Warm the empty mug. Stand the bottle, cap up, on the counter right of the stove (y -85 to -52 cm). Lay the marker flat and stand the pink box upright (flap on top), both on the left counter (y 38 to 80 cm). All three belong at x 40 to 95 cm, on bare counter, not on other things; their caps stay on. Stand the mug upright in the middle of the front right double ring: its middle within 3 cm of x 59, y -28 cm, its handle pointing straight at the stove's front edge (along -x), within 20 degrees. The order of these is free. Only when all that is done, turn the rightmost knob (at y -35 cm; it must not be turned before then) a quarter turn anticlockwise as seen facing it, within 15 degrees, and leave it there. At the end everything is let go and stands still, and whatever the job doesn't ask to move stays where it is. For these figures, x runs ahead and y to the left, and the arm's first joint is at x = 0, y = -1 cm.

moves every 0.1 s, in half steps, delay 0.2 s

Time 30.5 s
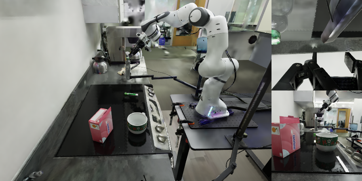C530 R484597574433572482516490402053e606513503

R535508410504512476492
R537510402503514474494
R534510418504512480500
R538518416506512479496
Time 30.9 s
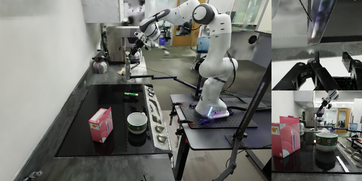C530 R484596562440579486509489401045e606508494

R546528415506514477500
R549538407505516473500
R545534425504512480500
R547544427506512479500
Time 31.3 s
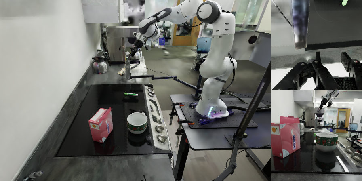C530 R485596550447584490502490401041e607505485

R552556433506514477500
R555570426506516475500
R546558439506512481500
R545564443506512481500
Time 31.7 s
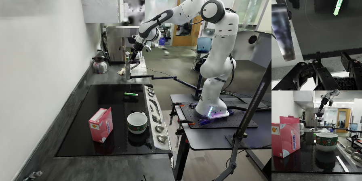C530 R489601540456589494495491401041e608503479

R547572445506512481500
R549582443508514477500
R541568452506510483500
R537572452505510485500
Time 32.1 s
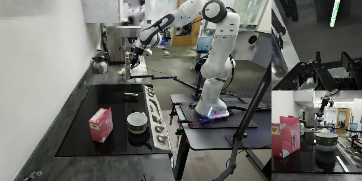C530 R492608534463593498488493401041e608502477

R536580452505508485500
R537594450505510485500
R530580457503506490500
R528584457501504492500
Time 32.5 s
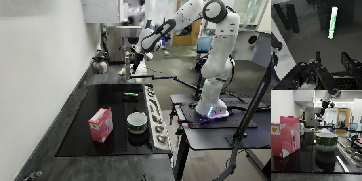C530 R496618527472596503481498402041e607502476

R527584463
R527584465
R525580467
R524562474
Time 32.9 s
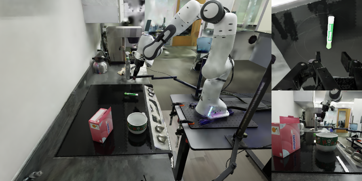C530 R498628521475597505478500402041e604504478

R520552478
R518546480
R516542482
R518540482
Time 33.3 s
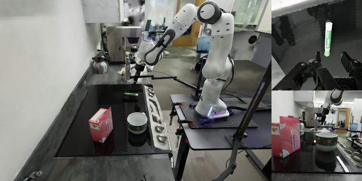C530 R499636519476597505478500402041e601505481

R518538482
R518536482
R516536482
R516534482
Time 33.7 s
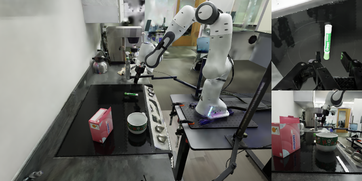C530 R499640518476597505478500403041e600506483

R517530484
R517524486
R517518488
R517514488
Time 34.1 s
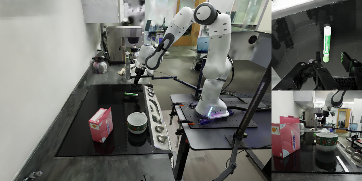C530 R499643517476597505478500403041e598507484

R517514488
R515512488
R511508491
R508504495
